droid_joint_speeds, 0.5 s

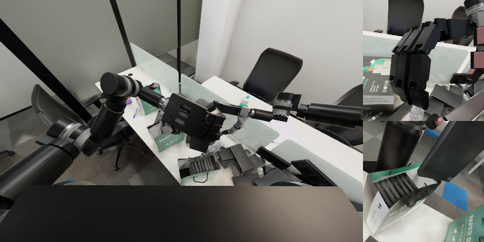R joints -15 58 -18 -72 33 -48 82, 436 -171 431, -69 69 22, 46 66 -60, 96, tips -34 88 163, 14 190 211, 13 216 187, 13 235 156. L joints 20 95 125 76 65 78 93, 418 -71 496, -40 -24 -88, -19 97 -18, 73, tips -31 -95 160, 3 -185 190, -21 -194 156, -20 -211 126. Torso joints 15. Base. Camera 113 1 947, 59 0 -81, 1 -100 0

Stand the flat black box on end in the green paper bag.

[0.00, -0.70, 0.01, -0.28, -0.21, 0.01, -0.32, 0.18, 0.000, 0.000, 0.000, 0.000, 0.000, 0.000, 0.000, 0.000, 0.000, 0.000, 0.000, 0.000, 0.00, 0.00, 0.00, 0.00, 0.00, 0.00, 0.00, 0.41, 0.000, 0.000, 0.000, 0.000, 0.000, 0.000, 0.000, 0.000, 0.000, 0.000, 0.000, 0.000, 0.000, 0.000, 0.000, 0.000]
